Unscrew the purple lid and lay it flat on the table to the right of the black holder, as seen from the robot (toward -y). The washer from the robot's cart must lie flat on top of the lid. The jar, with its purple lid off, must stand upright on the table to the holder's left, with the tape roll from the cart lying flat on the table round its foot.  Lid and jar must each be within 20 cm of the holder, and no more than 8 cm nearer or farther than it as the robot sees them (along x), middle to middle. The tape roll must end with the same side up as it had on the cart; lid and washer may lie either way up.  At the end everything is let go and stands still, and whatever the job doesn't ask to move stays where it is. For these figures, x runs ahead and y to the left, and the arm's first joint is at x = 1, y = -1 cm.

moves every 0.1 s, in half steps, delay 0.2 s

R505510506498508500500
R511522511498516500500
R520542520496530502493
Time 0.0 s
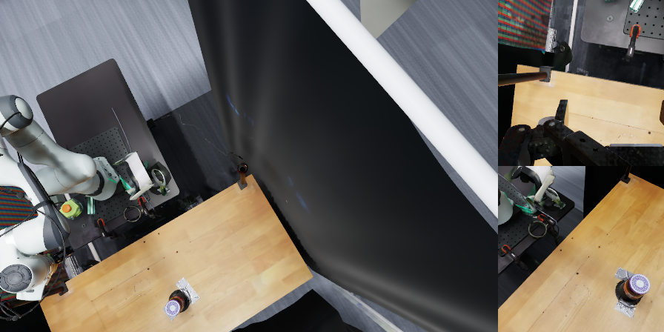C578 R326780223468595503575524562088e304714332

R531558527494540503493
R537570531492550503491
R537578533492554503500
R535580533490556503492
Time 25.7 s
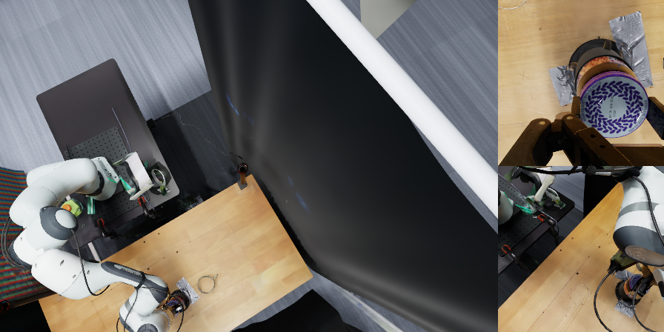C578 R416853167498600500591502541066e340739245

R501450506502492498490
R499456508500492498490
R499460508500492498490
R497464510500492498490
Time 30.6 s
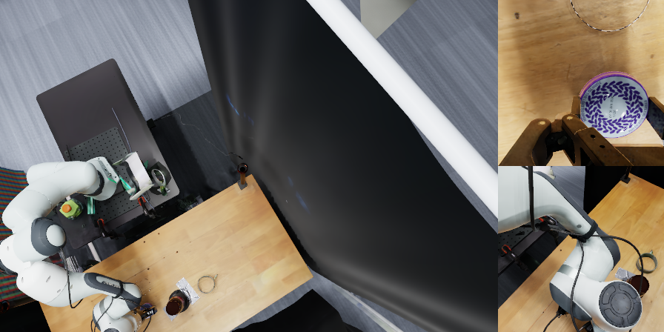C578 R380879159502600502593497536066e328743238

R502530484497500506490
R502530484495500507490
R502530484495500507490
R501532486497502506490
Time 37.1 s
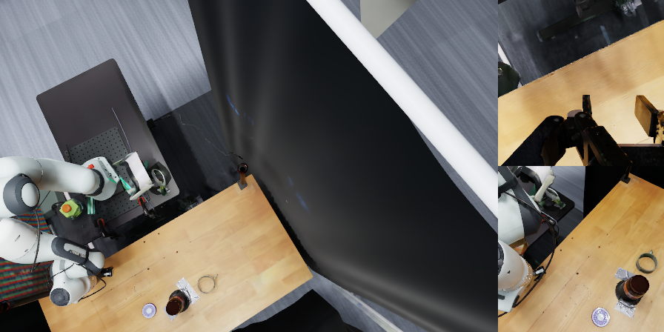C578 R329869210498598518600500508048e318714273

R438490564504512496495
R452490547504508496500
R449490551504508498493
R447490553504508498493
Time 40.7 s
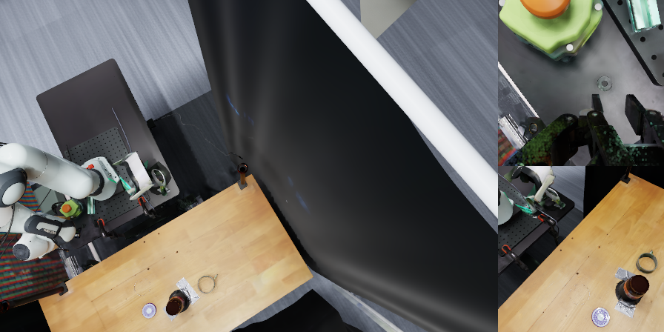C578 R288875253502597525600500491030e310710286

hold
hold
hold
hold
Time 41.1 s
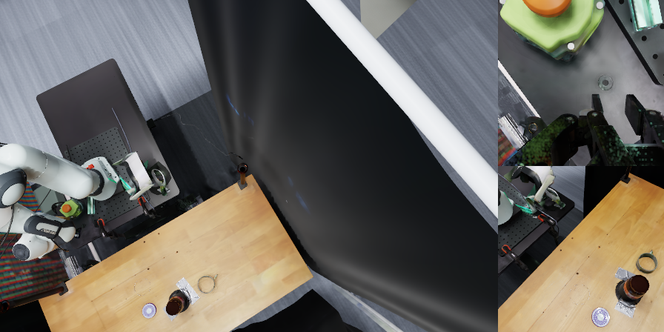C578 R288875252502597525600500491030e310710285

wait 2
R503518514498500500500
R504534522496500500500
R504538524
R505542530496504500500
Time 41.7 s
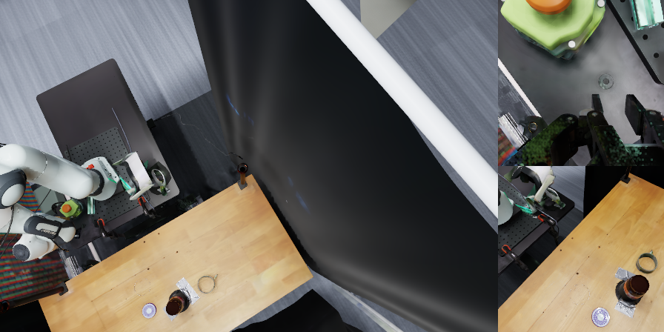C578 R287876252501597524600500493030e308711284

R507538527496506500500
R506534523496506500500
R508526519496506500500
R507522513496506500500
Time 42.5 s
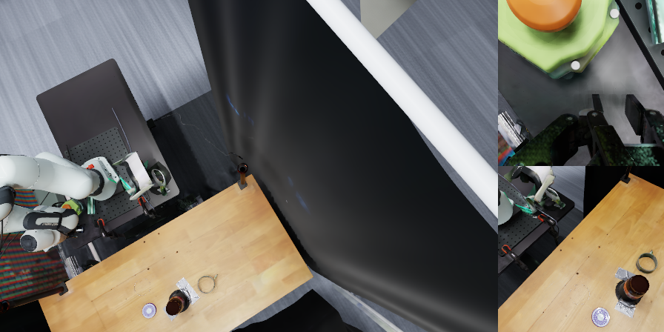C578 R287885258502598521600500494030e300715275

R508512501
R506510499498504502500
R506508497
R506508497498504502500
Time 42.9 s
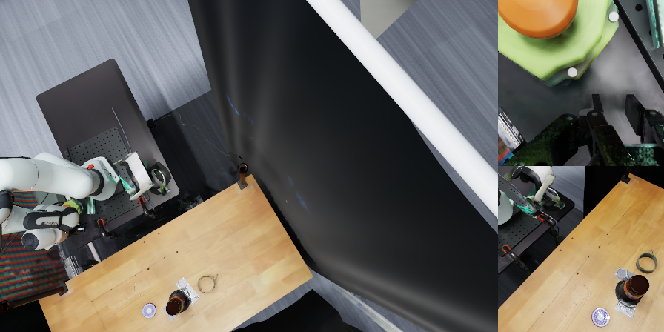C578 R288887259502598521600499494030e299716273

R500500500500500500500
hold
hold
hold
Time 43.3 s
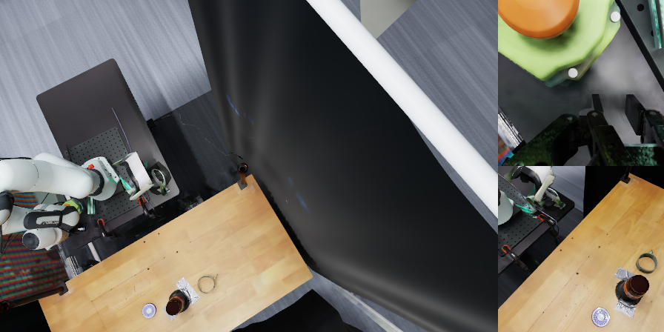C578 R288887259502598521600499494030e298716272

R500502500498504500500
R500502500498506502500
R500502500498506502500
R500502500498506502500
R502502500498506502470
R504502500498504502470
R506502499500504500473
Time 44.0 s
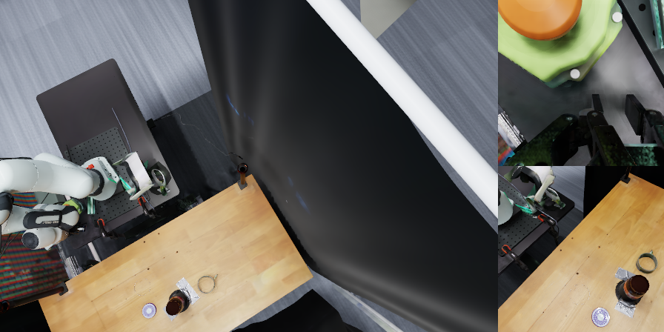C578 R287887259502598520600500493027e298716272

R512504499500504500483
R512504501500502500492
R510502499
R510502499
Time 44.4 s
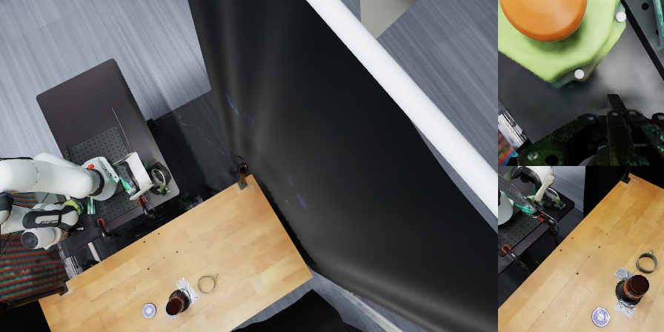C578 R286887259502598520600500492000e298716272

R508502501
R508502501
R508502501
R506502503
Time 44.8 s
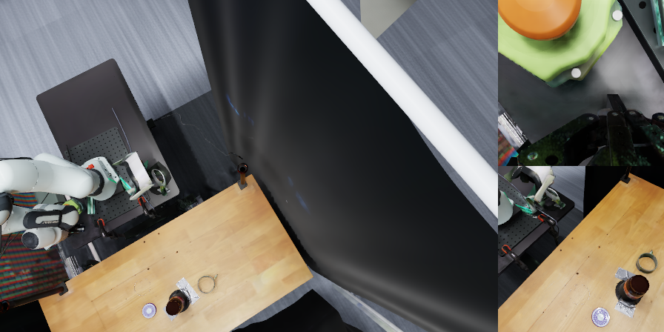C578 R287887258501598520600500492000e298716272

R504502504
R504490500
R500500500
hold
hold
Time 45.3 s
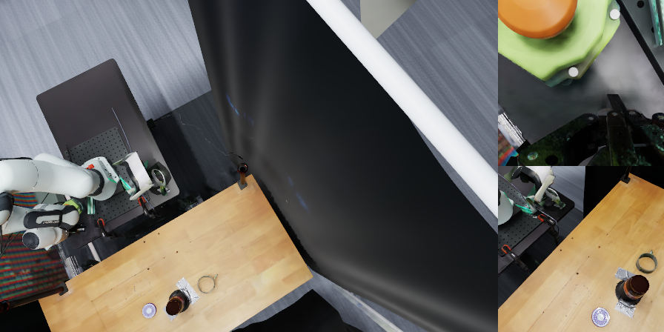C578 R287887258501598520600500492000e298716272

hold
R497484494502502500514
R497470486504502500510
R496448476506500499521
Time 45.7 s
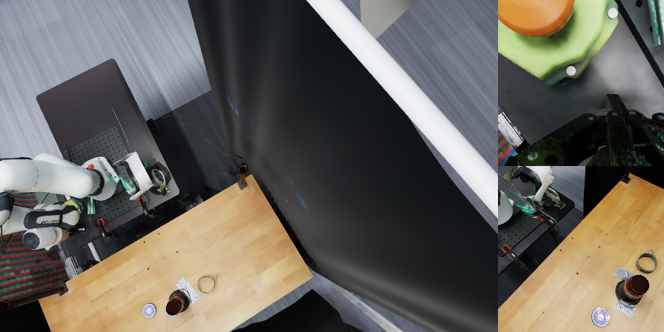C578 R288887258502598520600500492001e299716272

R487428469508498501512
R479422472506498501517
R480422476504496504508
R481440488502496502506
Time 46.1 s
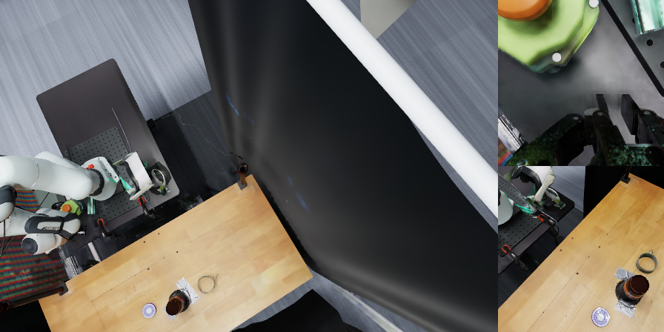C578 R290883254503597524599499489024e303714276

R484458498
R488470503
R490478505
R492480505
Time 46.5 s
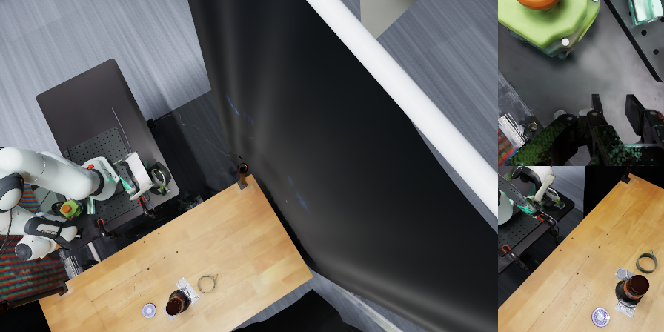C578 R288878252502597524599500490030e308711282

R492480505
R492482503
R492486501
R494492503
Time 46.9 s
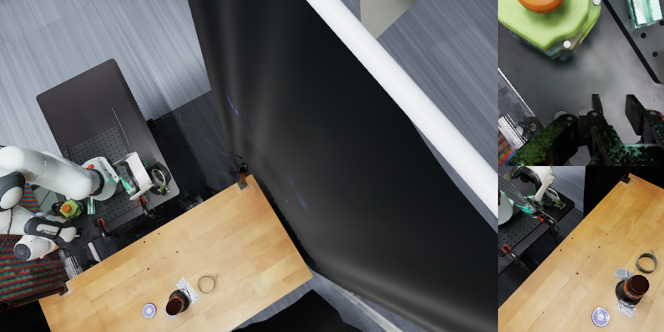C578 R288876252503597525600500491030e309711284

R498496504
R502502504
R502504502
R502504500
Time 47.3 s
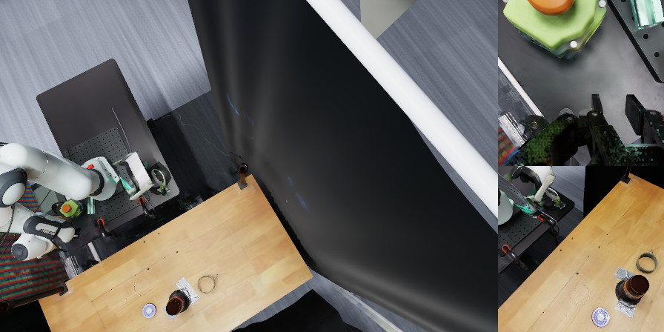C578 R287875252502597524600500491030e310710286

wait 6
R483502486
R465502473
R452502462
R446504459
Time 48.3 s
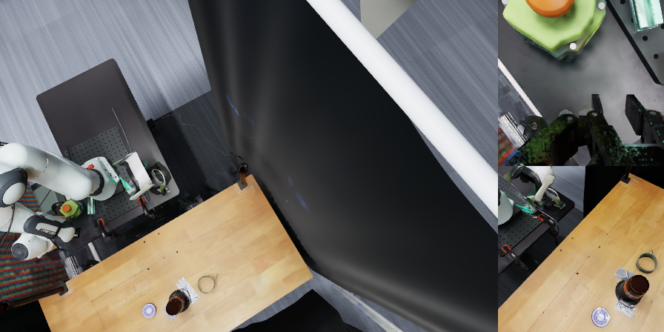C578 R286875252502597524600500491030e310710286

R447506467
R451506475
R458506482506496499500
R467506489506496499500
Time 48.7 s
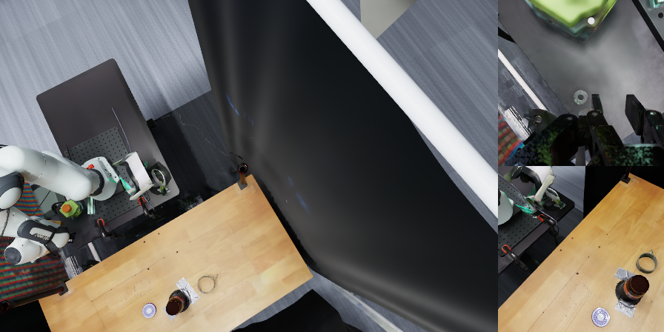C578 R281874246502597522599500490030e307711283

R471504491506496499500
R473504493506496499500
R471502493
R469502493
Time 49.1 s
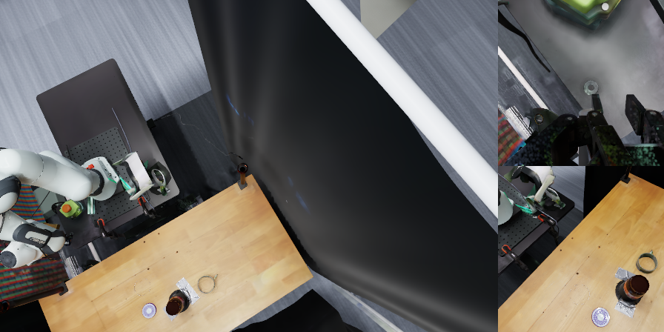C578 R278875244503597523599499490030e305712281

R469502493
R474502497
R480502500
R482504504
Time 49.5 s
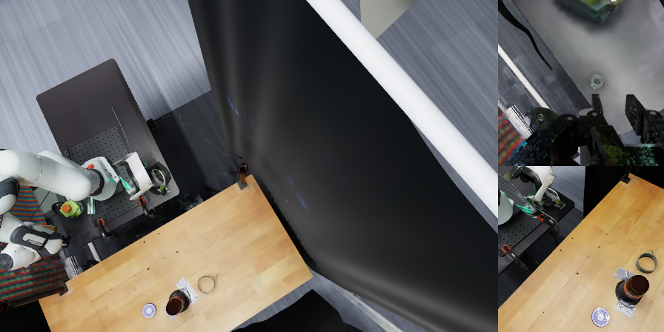C578 R276875242503597523599499489030e304712280

R484502506
R484502506
R484502506
R488502503
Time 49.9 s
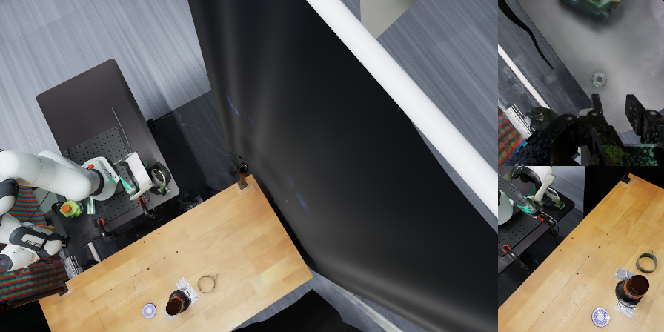C578 R275875242503597524599499490030e303713280

R492502501
hold
hold
hold
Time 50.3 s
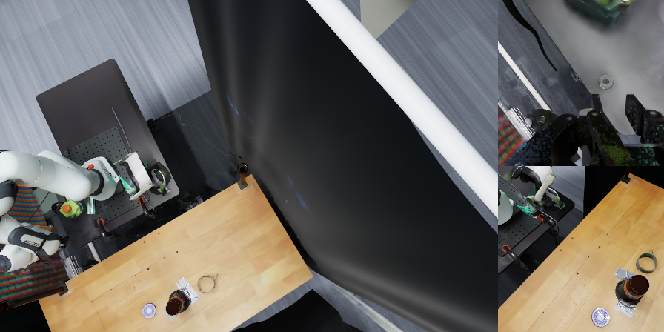C578 R273875242503597525600500491030e302713279

hold
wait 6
R505518514496500502500
R508534523
R508538525494502503500
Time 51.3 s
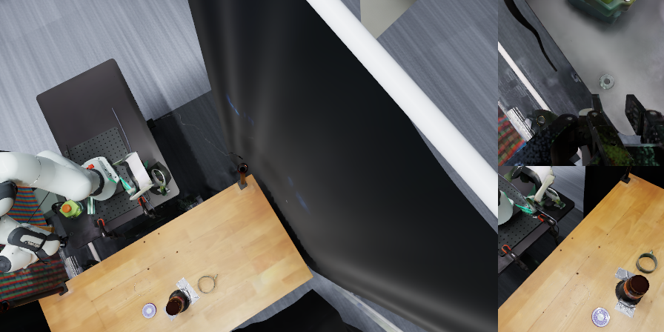C578 R273875242503597525600500492030e302713278

R510544525494504501500
R508542521492504501500
R506538518492504501500
R505528512494504501500
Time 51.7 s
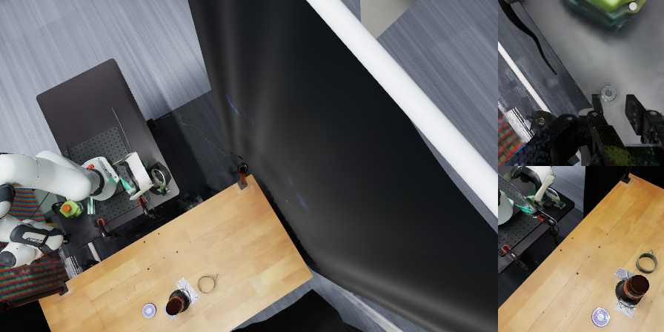C578 R274880246502597524600500493030e299714276

R507526507494504501500
R506524501494504503500
R504522502494504503500
R506520501494504501500
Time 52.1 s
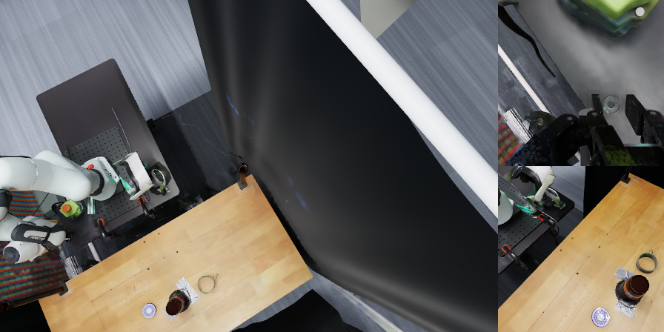C578 R274884248502597523600500493030e297716273

R506520501494504501500
R506516499494504501500
R504514500496504500500
R506512499
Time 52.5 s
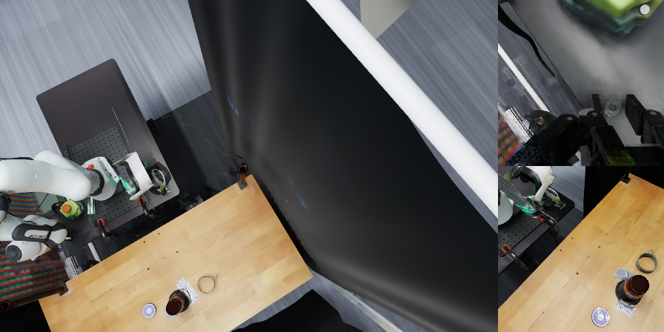C578 R274886248502598522600500493030e295717272

R504512500496504502500
R504510498494504503500
R504510498494504503500
R504508498496504500500
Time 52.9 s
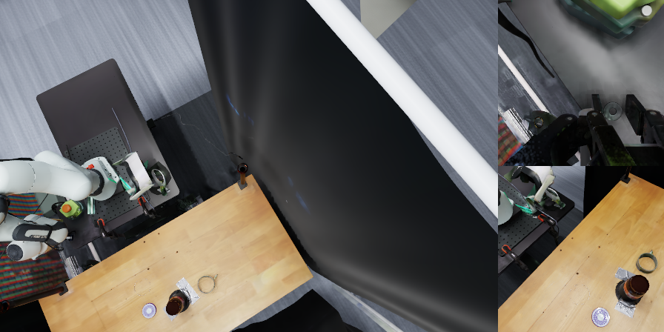C578 R274887249502598522600500493030e294718271

R506506497
R506506497
R506506497
R506506497
R506506497
R506506497
R506506497
R506506497
R506506497
R506506497
R506506497
R506506497
R506506497496504500470
R506506497496504500470
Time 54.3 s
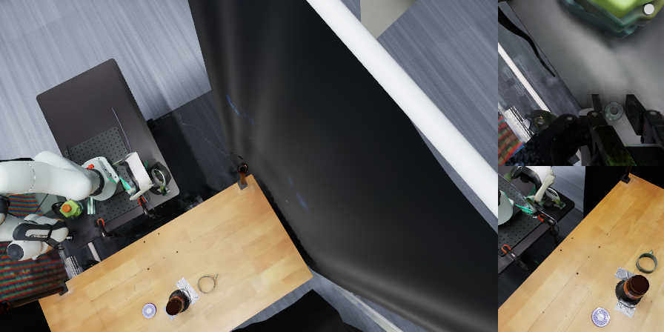C578 R274887249502598522600500493030e294718270

R506508497496504500473
R508508499496502500482
R508508501498502500483
R508508501498502500483
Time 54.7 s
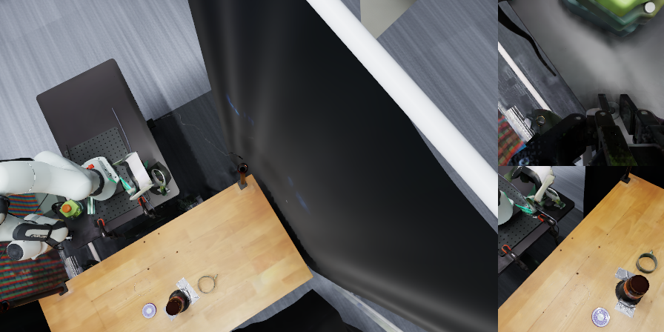C578 R273887249501598521600500492018e294718270

R508508501
R508508501
R508508501
R508508501
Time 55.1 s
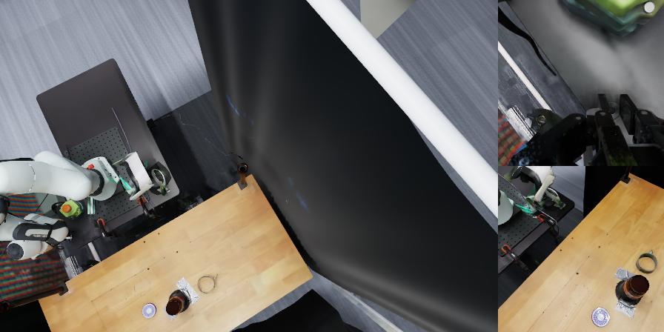C578 R273887248501598521600500491018e295718271

R508494497
R507480493
R506460483502500500490
R505442473506500499490
R499432470506500499490
R493428471506500499490
R492444483
R495460492
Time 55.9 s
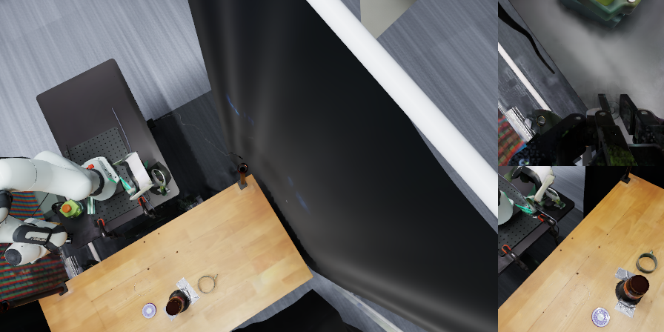C578 R275881244501597523600501491018e298716274

R498476500
R500484504
R502486504
R502486502
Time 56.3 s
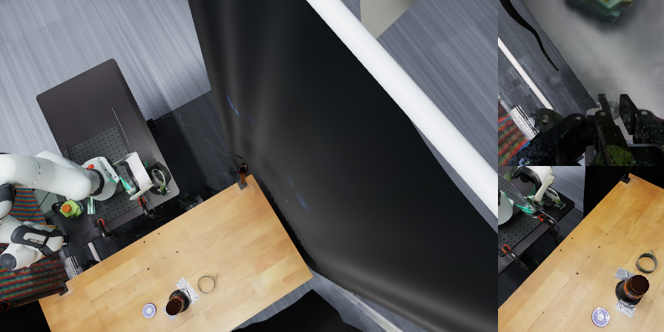C578 R274878243500597524600502491018e301714277

R500488502
R498490500
R498492500
hold
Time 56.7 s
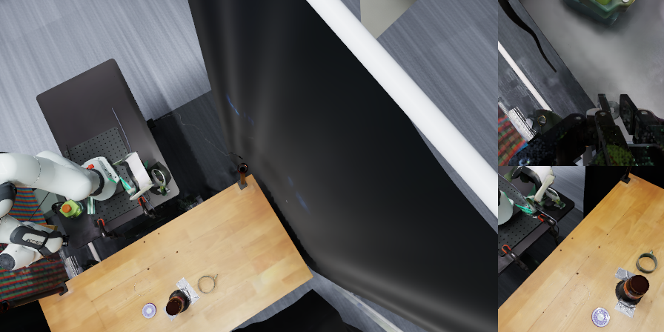C578 R274877243502597525600500491018e302713278

hold
hold
R502504502
R502504502
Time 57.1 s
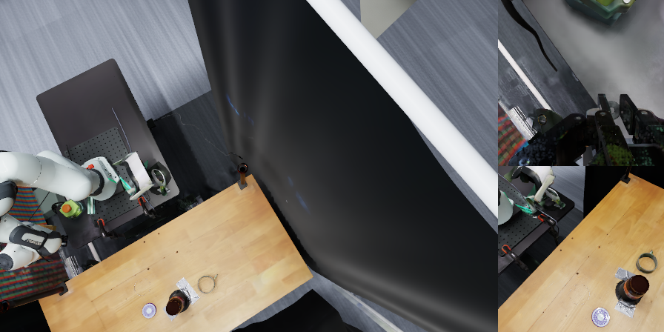C578 R274876243502597525600500491018e302713279

R502504502
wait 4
R515494485
R532484473
R552474457
R565462445
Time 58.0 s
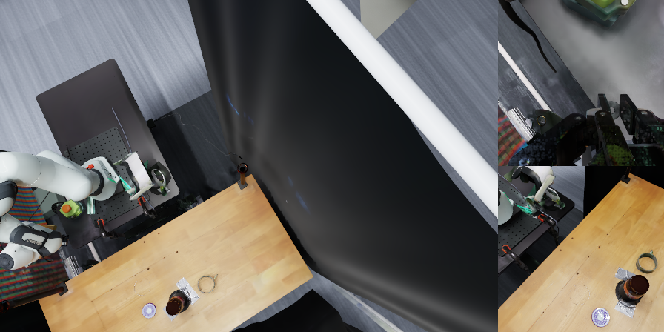C578 R275876243502597524600500491018e303713279

R567456443
R570456439500500502490
R570458439
R574462439502500502490
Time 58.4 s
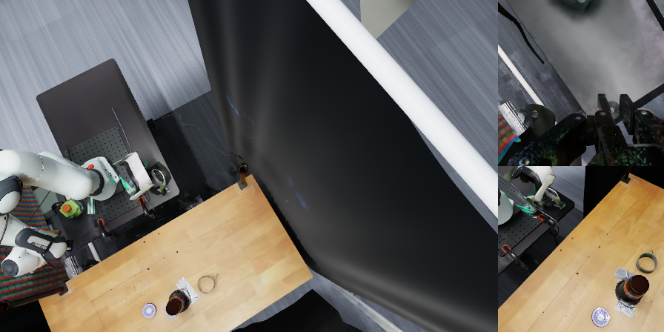C578 R285872235503597524600499493018e308712280

R554472455
R556476452502500502490
R559478448502498502490
R571478441
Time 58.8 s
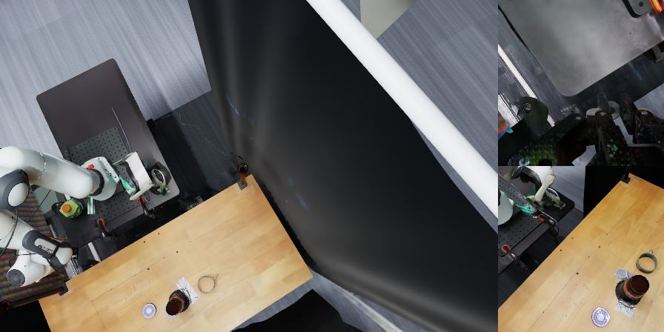C578 R293868229502597523600499495018e312711282

R558484452
R561488450500498500490
R563494448502496500490
R572496439502494500490
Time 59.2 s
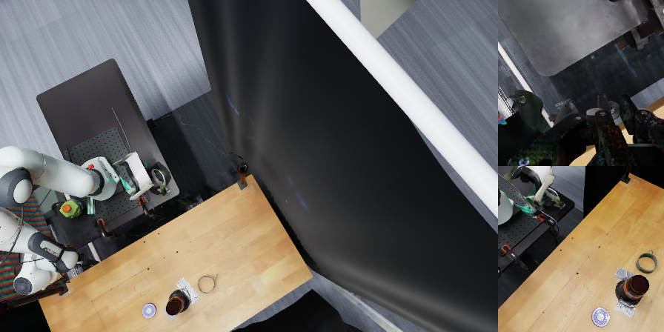C578 R302865221501597523600500498018e314711281

R559500450
R563504448502496500490
R567508445504496500490
R576508436504494500490
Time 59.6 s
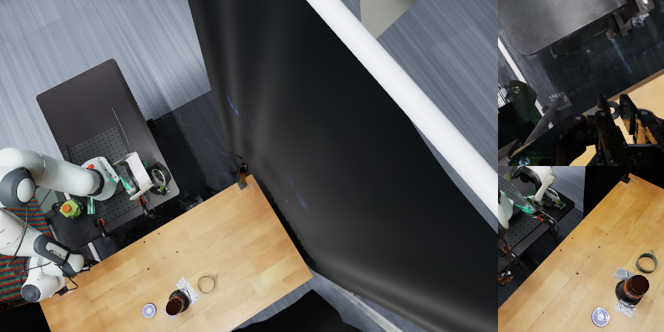C578 R311864214500598521600500503018e315712279

R559508448504496502490
R561510446504494502490
R561510444504492502490
R568510437502490504490
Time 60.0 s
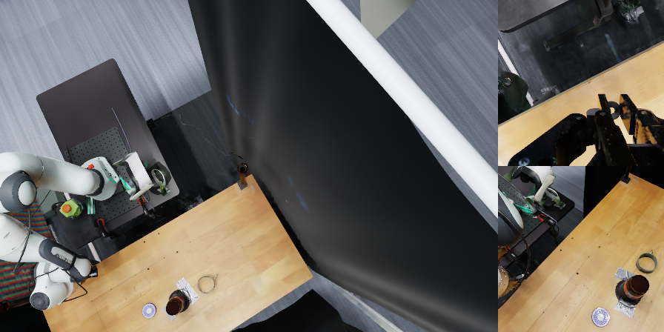C578 R321864207500598521600498507018e316713274

R553510449502494504490
R555512446502492504490
R559512444502492504490
R566512435503490506490
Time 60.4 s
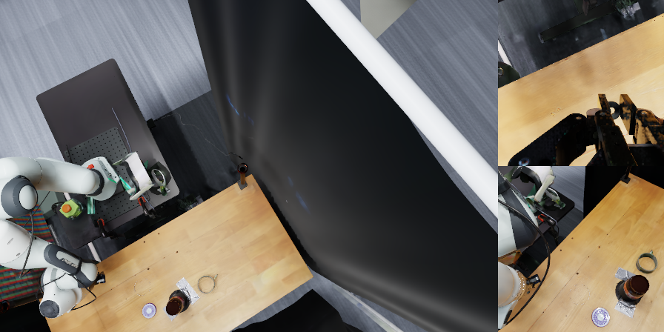C578 R330864200500598520599498512018e317715269

R553512449505494506490
R557514446505494506490
R559514442502492504490
R566514433503490506490
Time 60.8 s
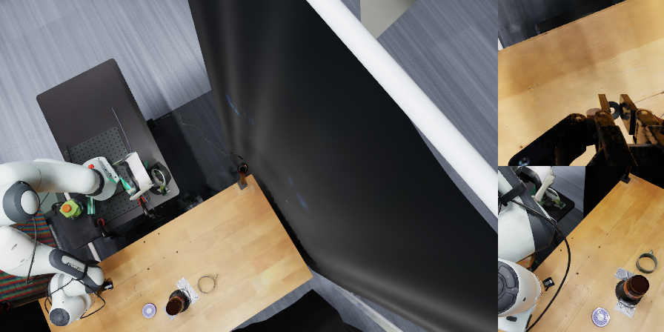C578 R338863194499598520599498517018e317718265

R551514447503494506490
R555518444503494506490
R559520442503492506490
R566520435503492506490
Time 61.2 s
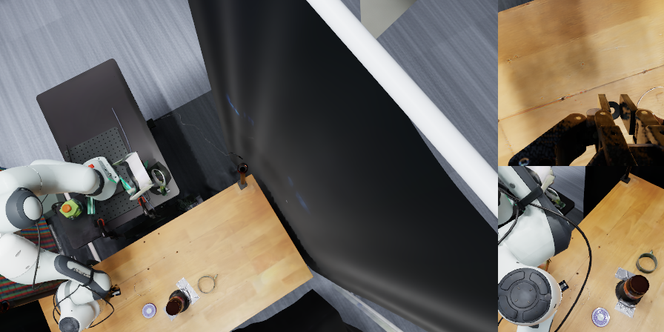C578 R347863186498598519597498522018e319721259

R551520449503494506490
R555524444503496506490
R557528442503496506490
R566532433501494506490
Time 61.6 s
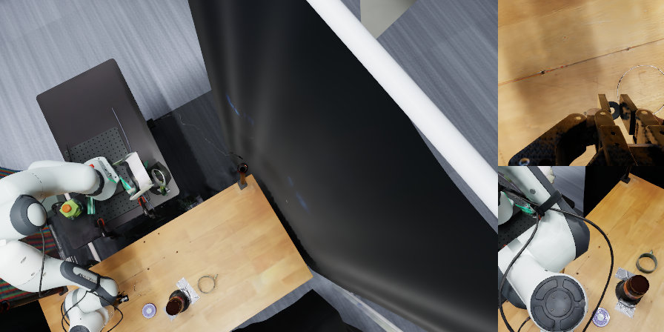C578 R356863180497598519596497527018e321726253

R551530447501496506490
R551540445503498508490
R553546443503500508490
R558552434503500508490
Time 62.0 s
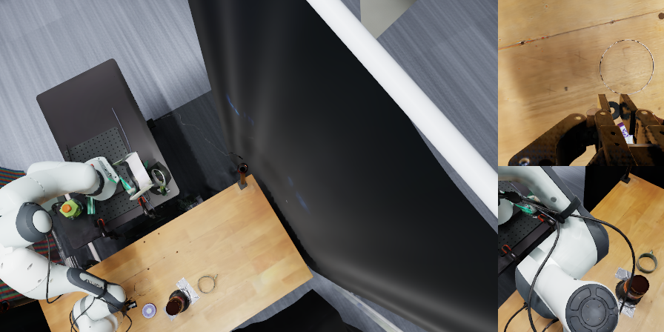C578 R365865173497598518595497530018e323731248

R543548446501500508490
R539554450501502510490
R532556455501502510490
R528554457501504510490
